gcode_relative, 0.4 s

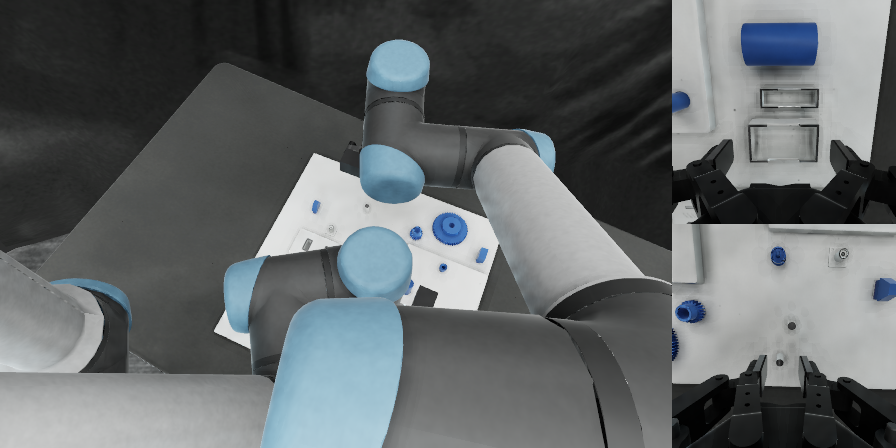R 569 106 48, 0 0 -100, -4 100 0, 30. L 322 26 43, 0 0 -100, -100 -3 0, 85. Camera 154 -10 766, 39 19 -90, 44 -90 0

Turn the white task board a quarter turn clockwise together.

T1 G91 G1 X0.2 Y0.1 Z-4.8 A0.0 B0.0 C0.0 S30.4
T2 G91 G1 X0.5 Y-0.2 Z-4.6
